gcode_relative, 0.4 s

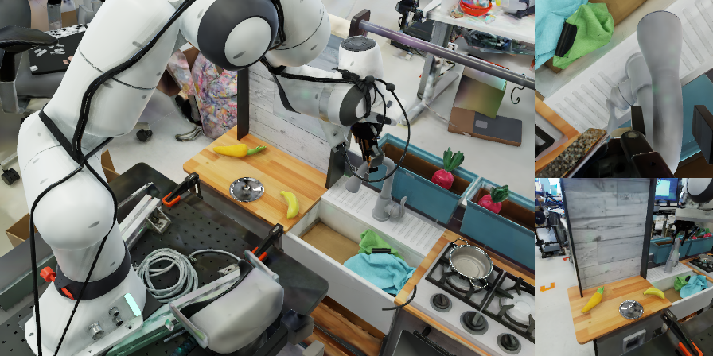R 641 -165 207, 18 -12 -98, 58 81 1, 34. Camera -215 -586 1061, 54 47 -70, 66 -75 0

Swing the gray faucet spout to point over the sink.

G91 G1 X-0.4 Y-0.3 Z-0.4 A0.0 B-0.1 C0.0 S0.0
